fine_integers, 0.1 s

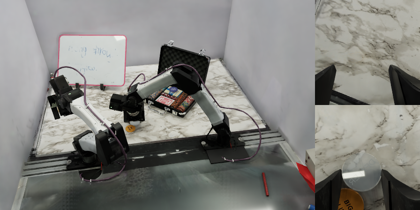R 214 86 19, 66 -8 -75, -10 -99 2, 49. L 165 389 152, 72 29 -63, 36 -93 -2, 69. Camera -797 143 928, 77 -13 -63, -17 -99 0
21369,8628,1875,28853,-1347,10932,4910,16482,38881,15207,-26466,-4826,-12447,6897

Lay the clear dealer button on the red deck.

21488,8150,3636,28967,-1204,11024,4322,16050,35234,13443,-27738,-2680,-12372,6984
